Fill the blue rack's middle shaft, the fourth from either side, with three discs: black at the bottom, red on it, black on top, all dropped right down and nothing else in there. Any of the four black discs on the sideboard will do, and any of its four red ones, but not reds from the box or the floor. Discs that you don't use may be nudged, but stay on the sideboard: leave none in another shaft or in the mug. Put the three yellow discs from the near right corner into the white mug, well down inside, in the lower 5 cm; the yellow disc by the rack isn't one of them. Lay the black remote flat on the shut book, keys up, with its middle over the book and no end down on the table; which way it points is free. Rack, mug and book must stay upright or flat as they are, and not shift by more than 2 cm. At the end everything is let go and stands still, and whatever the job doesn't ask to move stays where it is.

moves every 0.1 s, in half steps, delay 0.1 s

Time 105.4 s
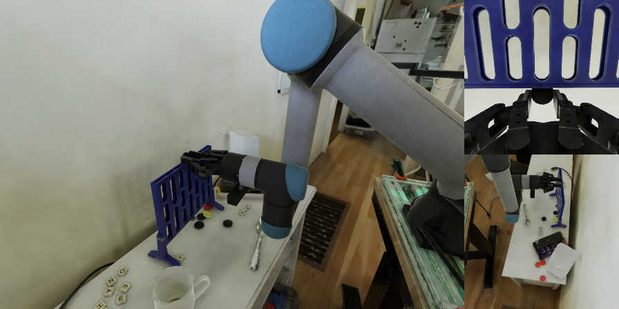C525 R470572387409500542458500409029

hold
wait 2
R500498500500500500514
R500498500500500500511
R500498500500500500511
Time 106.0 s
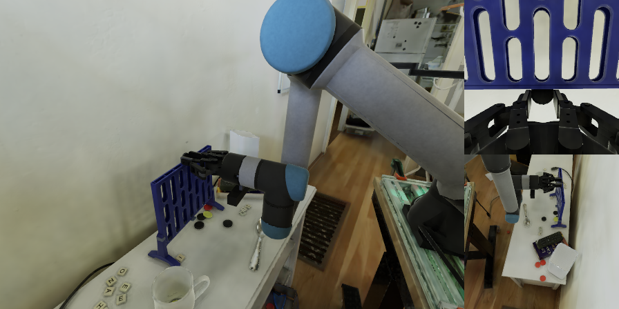C525 R470572387409500542458500409029

R500498500500500500511
R514486497500500496505
R528476495499498493500
R540466502494496478500
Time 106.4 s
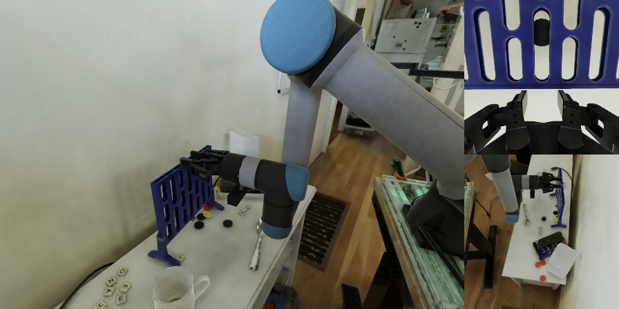C525 R470571387409500542458500409040

R549462512489492465500
R553460523485490452500
R555460528482488445500
R558460531481488442500
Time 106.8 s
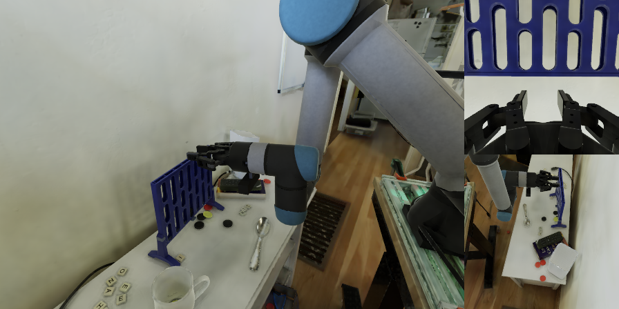C525 R475568388409514539461502408040

R561462530481486442500
R563462531482486440500
R563462531480486439500
R563462531480486439500
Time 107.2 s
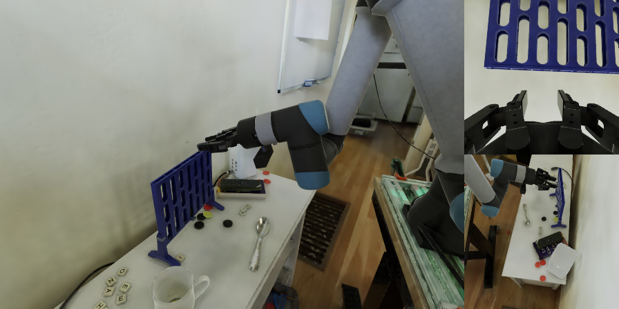C525 R482563393415542531467504406040

R564462529480486439500
R565460530480486439500
R565460530480486439500
R565458530480486439500
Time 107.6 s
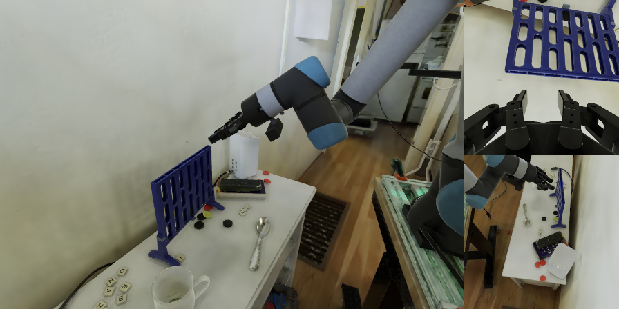C525 R489559397425562523473504404040

R564456529480486439500
R563454531482486440500
R563454531482486440500
R549462523487490455500
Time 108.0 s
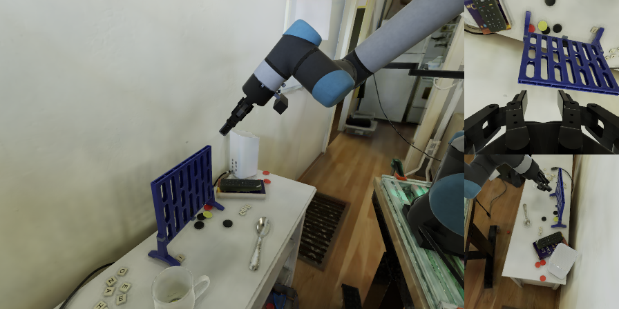C525 R497554401445583512480501402040

R535472515492492468500
R522480509494496482500
R511488505498498490500
R505490504
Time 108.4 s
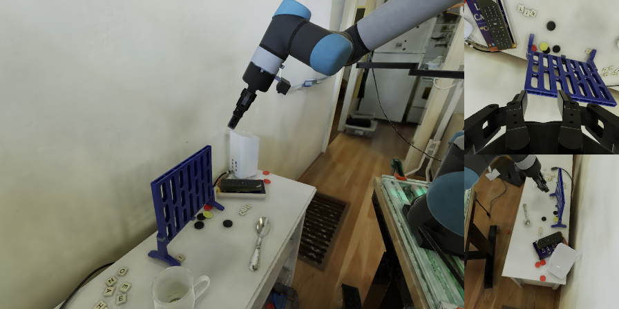C525 R501552403456590507483500401040

R503492503
R501494503
hold
hold
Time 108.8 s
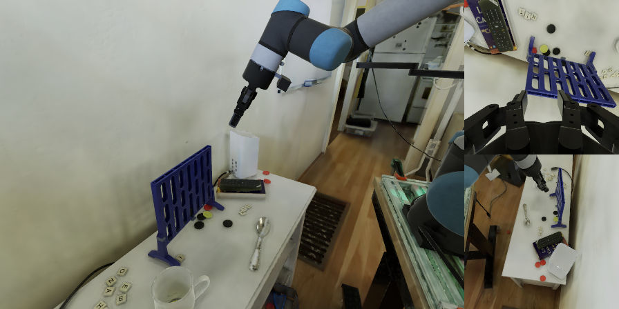C525 R501551403458590507483500401040

hold
hold
hold
R502516516500498500500
R513558562502496494500
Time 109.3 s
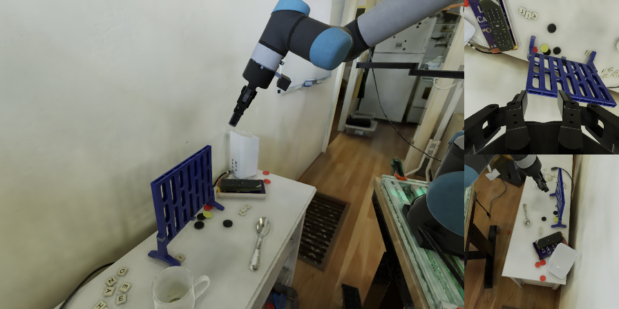C525 R501550404457590507483500401040

R534620623504492486500
R568692688504488476500
R565672665503490477500
R600720693502486475500
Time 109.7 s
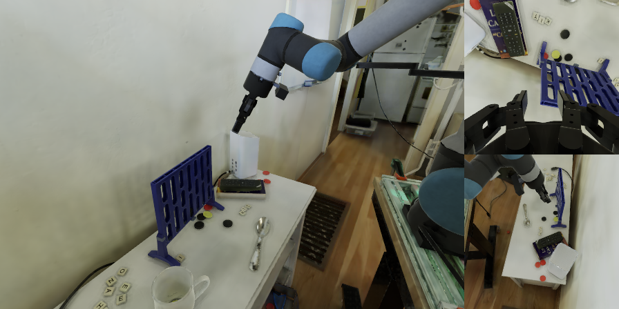C525 R504562416461592508486503401040

R583670642500490480500
R620714662499486478500
R598666618496490483500
R632706628495486481500
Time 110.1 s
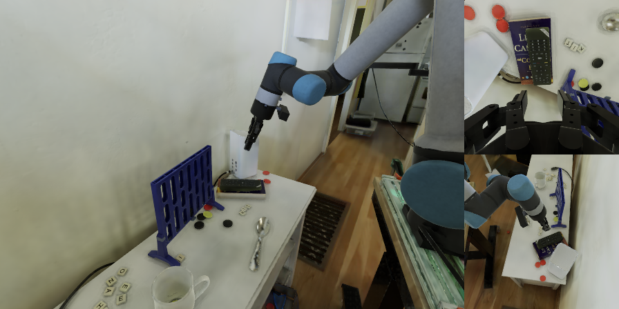C525 R515584436469595507491504401040

R604660592496488485500
R630686592494486484500
R636686580491486485500
R623666563492488488500
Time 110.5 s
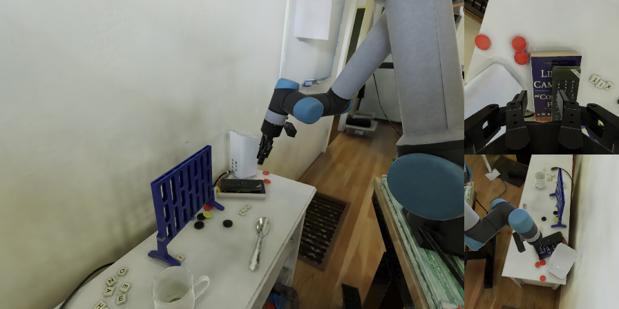C525 R531608451476597504497503400040

R591622541493492491500
R558578522496494494500
R533544510
R516524504
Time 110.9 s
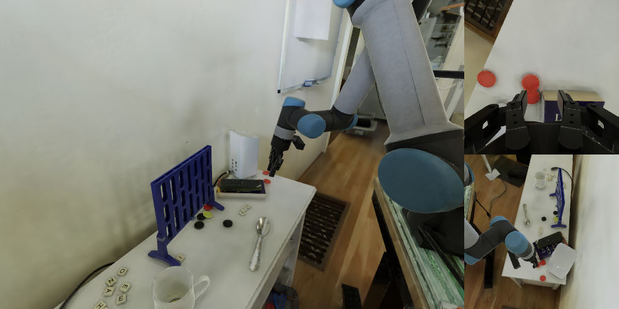C525 R541621456479598501500501400040

R508514501
R503510499
R501508498
R501504498
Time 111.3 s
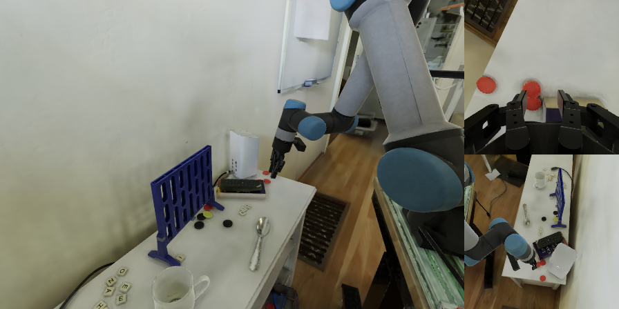C525 R543623456480598500501501400040

hold
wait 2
R492508509
R477528529
R470538539
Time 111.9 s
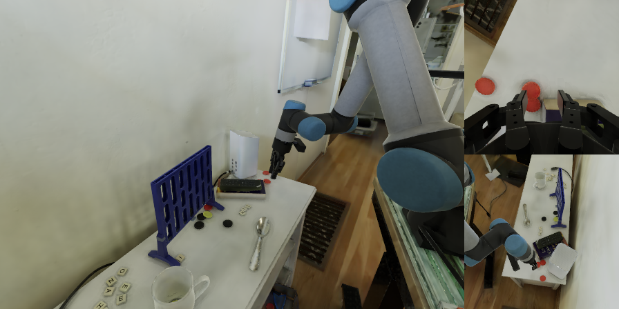C525 R542624457480598500501501400040

R472534534
R479526524
R488514512
R493508506
